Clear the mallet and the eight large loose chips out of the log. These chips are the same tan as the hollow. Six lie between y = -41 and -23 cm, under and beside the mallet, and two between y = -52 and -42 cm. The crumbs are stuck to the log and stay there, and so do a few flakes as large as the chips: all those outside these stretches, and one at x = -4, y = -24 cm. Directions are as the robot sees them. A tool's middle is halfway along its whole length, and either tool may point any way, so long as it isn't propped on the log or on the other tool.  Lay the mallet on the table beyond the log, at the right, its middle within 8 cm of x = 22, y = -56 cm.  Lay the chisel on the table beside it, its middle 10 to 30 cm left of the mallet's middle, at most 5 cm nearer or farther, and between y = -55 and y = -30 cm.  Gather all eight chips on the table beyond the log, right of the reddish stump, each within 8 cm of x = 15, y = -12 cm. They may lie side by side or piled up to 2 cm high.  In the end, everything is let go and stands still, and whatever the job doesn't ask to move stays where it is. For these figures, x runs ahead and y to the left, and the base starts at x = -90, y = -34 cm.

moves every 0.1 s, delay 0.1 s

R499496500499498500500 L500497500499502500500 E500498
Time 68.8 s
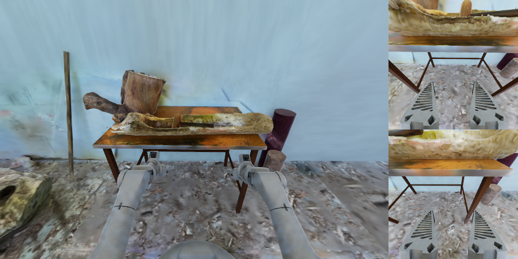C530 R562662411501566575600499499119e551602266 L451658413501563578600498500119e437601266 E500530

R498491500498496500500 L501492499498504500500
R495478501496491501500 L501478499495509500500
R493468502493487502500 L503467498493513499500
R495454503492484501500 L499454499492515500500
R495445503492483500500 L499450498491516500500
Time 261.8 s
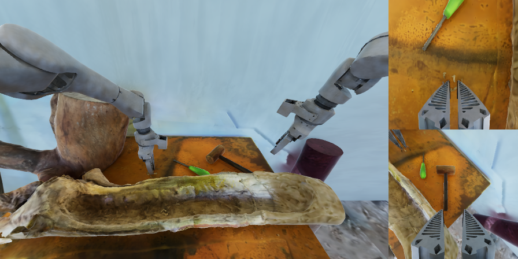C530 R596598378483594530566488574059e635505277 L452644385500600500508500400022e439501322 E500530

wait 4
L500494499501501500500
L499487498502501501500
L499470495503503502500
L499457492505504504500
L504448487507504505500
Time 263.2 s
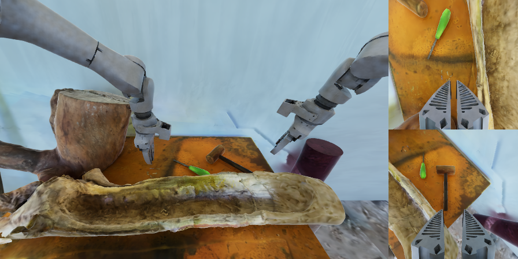C530 R596598378483594530566488574059e635505277 L458612372491599514494513401016e433474305 E500530

L517471466506504505495
L516485468505503504495
L516493468504503504500e502493493
L508496479502502503500e501497497
L506501478502501503500
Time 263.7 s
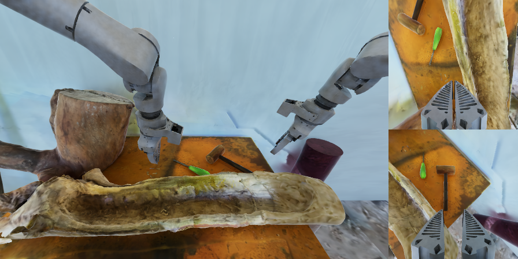C530 R596598378483594530566488574059e635505277 L468601357487596525485523404004e434465295 E500530

L513503472503502503500
L516504466503503504500
L507503477501502504500
L504514482501502504496e527494502
L508524481502502503500e536497506
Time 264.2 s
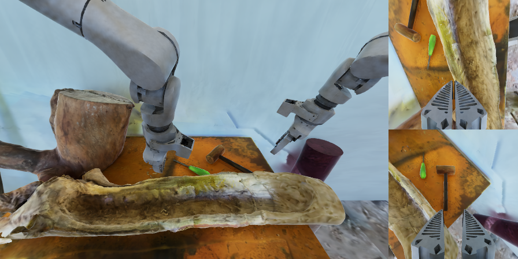C530 R596598378483594530566488574059e635505277 L475603346484594530481527406002e440464297 E500530

L513527480502503503500
L509532486501503502500
L505537491
L502538492500501502508
L502526494
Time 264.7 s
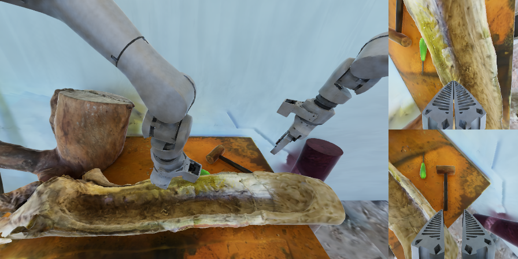C530 R596598378483594530566488574059e635505277 L480617341483592534477530408000e454468303 E500530

L501522495
L500521496
L500521495
L501518496
L500515496500500501500
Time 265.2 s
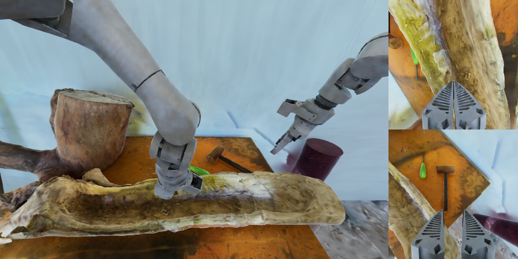C530 R596598378483594530566488574059e635505277 L481628341482592535475530408000e461475309 E500530

L499512496
L499507497
L499505498
L499506498
L498506497
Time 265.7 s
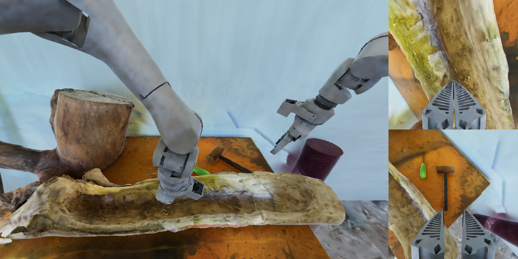C530 R596598378483594530566488574059e635505277 L482632340482592535475530408000e464479312 E500530

L498506497
L499506498
L499506498
L498504498
L498502497
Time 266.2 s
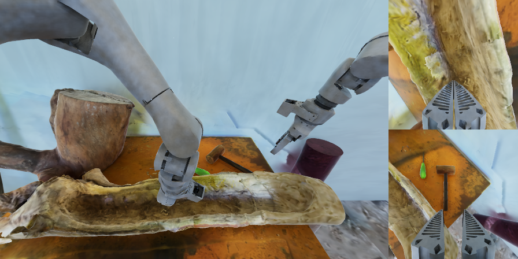C530 R596598378483594530566488574059e635505277 L482634340482592535475530408000e466481313 E500530

L498501498
L498500498
L498500498
L498500498
hold
hold
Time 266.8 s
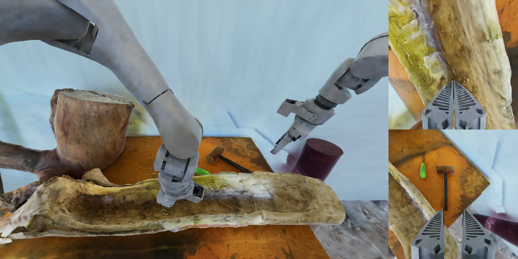C530 R596598378483594530566488574059e635505277 L482635340481592535475530408000e466481313 E500530

hold
L499502500502500501500
L499503500503500501500
L501505498503500501500
L501505498503499502500
L501505498
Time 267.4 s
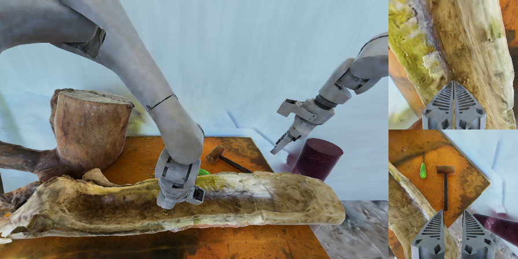C530 R596598378483594530566488574059e635505277 L481636340479590539476534409000e469482313 E500530

L501505499
L500504499
L500503500
L501503500
L501503500
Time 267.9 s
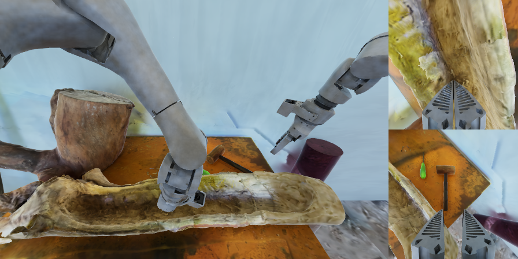C530 R596598378483594530566488574059e635505277 L481637339478589539475534409000e472484314 E500530

hold
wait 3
L501501501
L502501501
L502501500
L501501500
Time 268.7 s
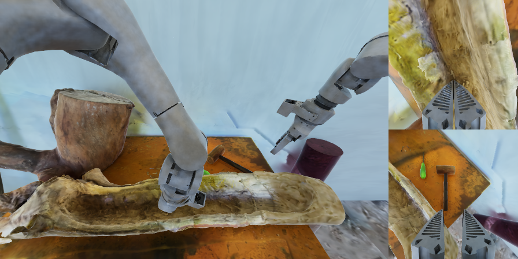C530 R596598378483594530566488574059e635505277 L481638339478589539475534409000e472485314 E500530

L500502500
hold
hold
hold
L503501500499500500500
L505501500497500500500
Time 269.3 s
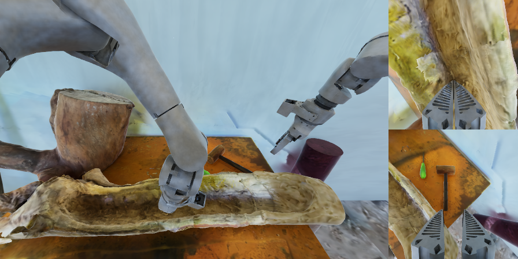C530 R596598378483594530566488574059e635505277 L482639339478589539476534409000e473485314 E500530

L505501499496501501500
L503500500497501502500
L504500500496500502500
L504500500495500502500
L503499500494501502500
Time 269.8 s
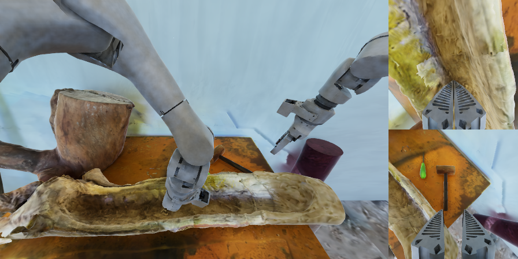C530 R596598378483594530566488574059e635505277 L485639338477592532475526407000e473486314 E500530

L503499500493501502500
L504499500491500503500
L504500500491499503500
L504500500491499503500
L503500500491500503500
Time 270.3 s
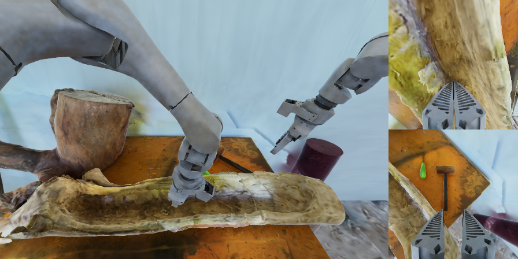C530 R596598378483594530566488574059e635505277 L487639338473595518474511404000e473486315 E500530

L504500499493500502500e511499496
L505500499496500501500e512498495
L506500499
L508501498
L509501498
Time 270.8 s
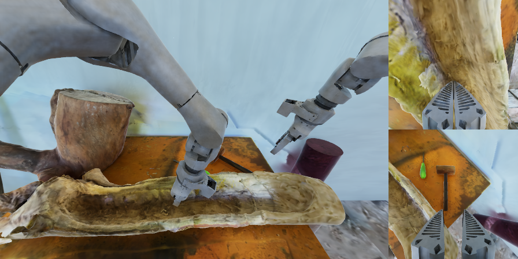C530 R596598378483594530566488574059e635505277 L489639338471595512474504404000e476487314 E500530

L507500497
L507500496
L506500497
L505500498
L505500497
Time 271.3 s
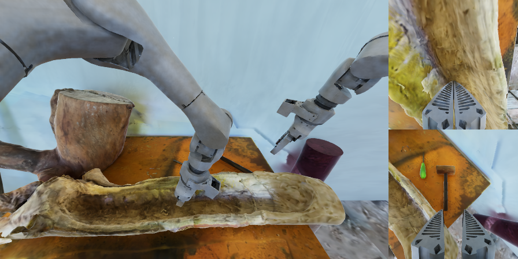C530 R596598378483594530566488574059e635505277 L491639338472595512474504404000e478487313 E500530

L504500496
L505500496
L503500497
L501500498
L500500498
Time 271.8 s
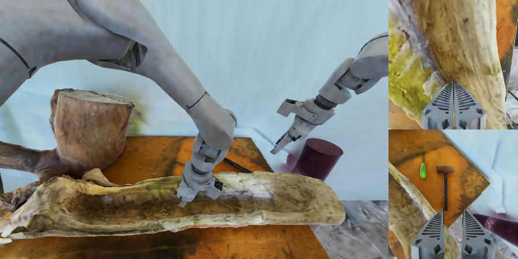C530 R596598378483594530566488574059e635505277 L493639337471595512474504404000e479488313 E500530

L500500498
L500500498
L500500498
L500500498
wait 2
L498499500504494499500
L497497501508488498500
L496498505506492499500
L496499508
L497501507
L498501507e506500497
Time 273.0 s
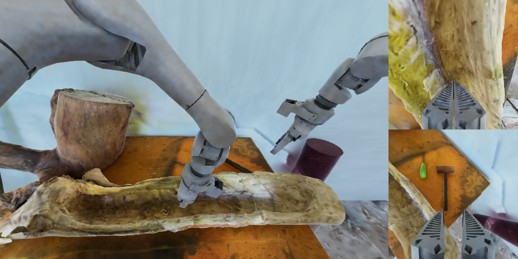C530 R596598378483594530566488574059e635505277 L493639337472595515485511402000e479488314 E500530

L500501505e508499497
L503501505
L506501505500501500500
L508500505
L510500505499501500500
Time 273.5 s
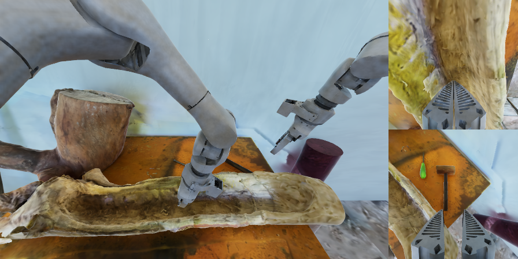C530 R596598378483594530566488574059e635505277 L493639337471595514485510402000e481488313 E500530

L510500504
L507500504
L507500504500501501500
L507500503499501501500
L507500503
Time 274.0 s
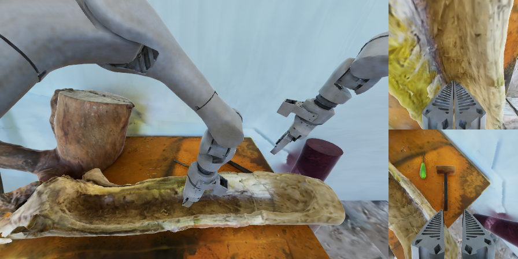C530 R596598378483594530566488574059e635505277 L497639337471595512485507401000e483489312 E500530

L507501504499500500500
L507501504
L508501504
L510501504500501500500
L512500503499502499500
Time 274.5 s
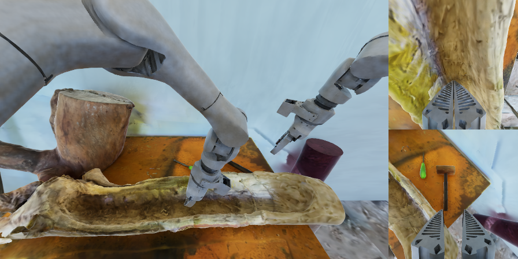C530 R596598378483594530566488574059e635505277 L499639338469595509485505401000e486491312 E500530

L511500503
L509500504499501500500
L509499504
L508499504
L508499504500501500500
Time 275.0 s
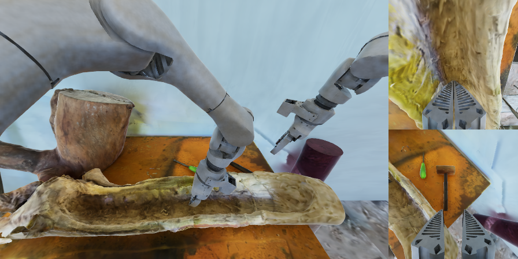C530 R596598378483594530566488574059e635505277 L504639337470595507485503401000e488492311 E500530

L508500504
L508500503499500500500
L509499503
L509499504499501500500
L506500504
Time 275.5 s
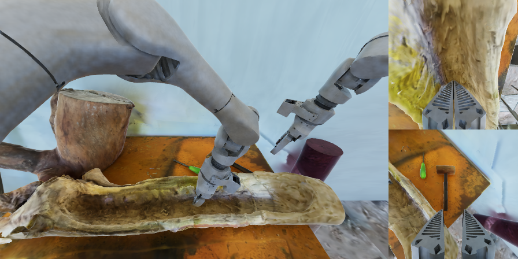C530 R596598378483594530566488574059e635505277 L508639337470595505485501401000e491494310 E500530

L505500504e499505503
L504500504e499505503
L503500503
L503500504500500500500
L505500504499501500500
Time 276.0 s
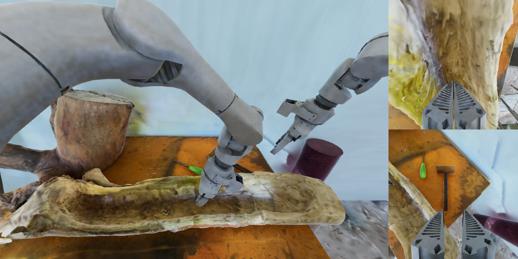C530 R596598378483594530566488574059e635505277 L510639337470595504485500401000e491495310 E500530

L505500504
L503500504
L501500504
L500500504
L500500504
L500500504
L500500504
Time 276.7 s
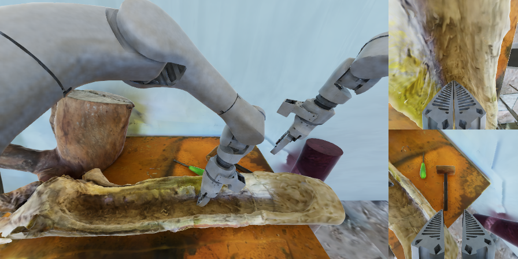C530 R596598378483594530566488574059e635505277 L511639337470595503484499401000e493495310 E500530

L500500502
hold
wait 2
L500498500500502501500
L500496500500504501500
L499493500501509501500
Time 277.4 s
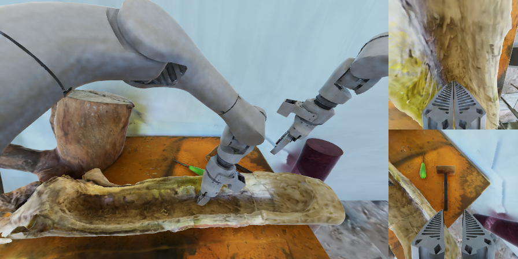C530 R596598378483594530566488574060e635505277 L511638338469595505481499402000e493494309 E500530

L497490499502513501500
L496492498502516501500
L496495501502517501500e490490501
L496497500502518501500e489492503
L493498498502517502500
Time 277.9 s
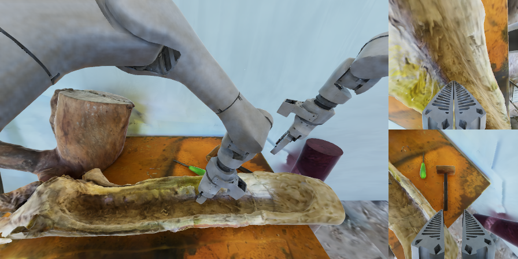C530 R596598378483594530566488574060e635505277 L510635338471594517455502411000e491489308 E500530

L493498499502518502500
L495497500502519501500
L494498500502518501500e489493503
L494498501502518502500e489496505
L493499500502517502500
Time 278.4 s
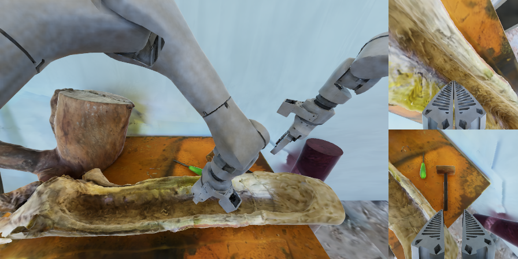C530 R596598378483594530566488574060e635505277 L508635339475593529430504428000e488485307 E500530

L493500499502517502500
L495499501502518502500
L495499502502518502500e491494501
L495499503502518501500e490496503
L492501502501517502500
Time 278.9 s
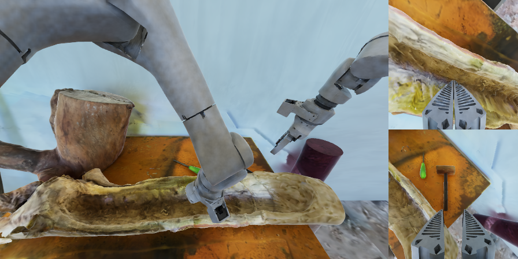C530 R596598378483594530566488574060e635505277 L505635340484590540410503457000e485482306 E500530

L494500502501517502500
L497500503502516501500e495496500
L497500503502512501500e493499503
L496501502501509501500
L496501504501511501500
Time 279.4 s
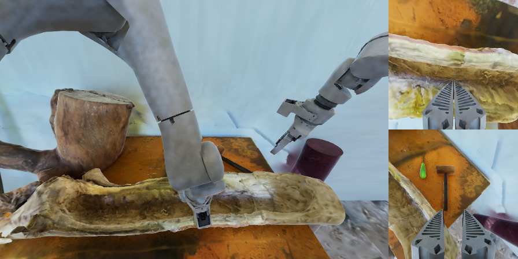C530 R596598378483594530566488574060e635505277 L504635341492589545402502479000e483480306 E500530

L498500502501509500500
L498499501501506500500
L499500501501505500500e494501505
L500500500500503501500e493502506
hold
